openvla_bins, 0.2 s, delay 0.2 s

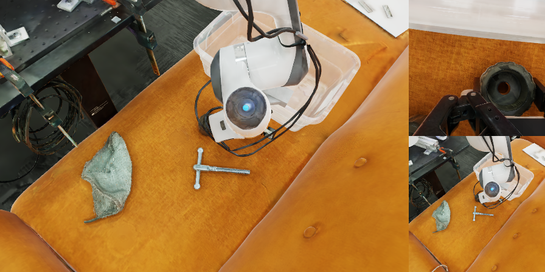R 132 -31 812, 18 5 98, 85 49 -18, 59. Camera 729, 0 -44 -90

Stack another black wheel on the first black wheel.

128 128 128 128 128 127 123
